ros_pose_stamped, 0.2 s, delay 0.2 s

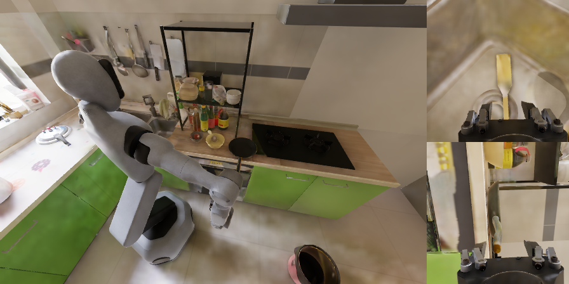R 320 -497 43, 99 13 3, -3 0 100, 65. L 356 693 -97, 39 -19 -90, -48 -88 -2, 50. Camera -219 -652 861, 61 38 -69, 52 -85 0
right_pose: {position: {x: 0.3204, y: -0.4966, z: 0.0426}, orientation: {x: 0.459, y: 0.523, z: 0.540, w: 0.473}}
right_gripper: {position: 0.0649}
left_pose: {position: {x: 0.3563, y: 0.6930, z: -0.0969}, orientation: {x: 0.944, y: -0.243, z: 0.218, w: 0.046}}
left_gripper: {position: 0.0500}

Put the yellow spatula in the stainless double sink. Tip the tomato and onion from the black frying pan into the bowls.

right_pose: {position: {x: 0.3092, y: -0.5001, z: 0.0420}, orientation: {x: 0.464, y: 0.523, z: 0.534, w: 0.477}}
right_gripper: {position: 0.0654}
left_pose: {position: {x: 0.3545, y: 0.6928, z: -0.0875}, orientation: {x: 0.944, y: -0.243, z: 0.219, w: 0.046}}
left_gripper: {position: 0.0497}
